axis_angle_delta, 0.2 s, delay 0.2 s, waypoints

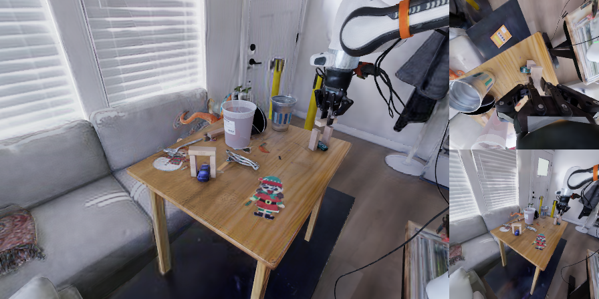R 454 -190 109, 0 1 -100, -86 51 0, 24. Camera 339 587 433, 47 -71 -53, -83 -56 1

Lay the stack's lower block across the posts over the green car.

position: 0.6 -0.4 -0.6; rotation: -0.33 -0.55 0.76 0.7; gripper: 0.0
